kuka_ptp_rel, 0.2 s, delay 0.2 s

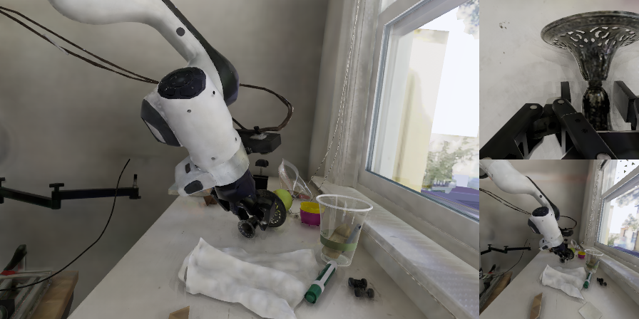R joints 31 -9 -39 -146 68 154 72, 528 -20 28, 51 43 -75, 64 -77 0, 45. Camera 317 -586 240, 28 95 -14, 96 -27 8

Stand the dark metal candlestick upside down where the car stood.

PTP_REL {A1 -3.45, A2 1.23, A3 3.72, A4 2.57, A5 -15.34, A6 -3.88, A7 14.82}
GRIP(45.5)
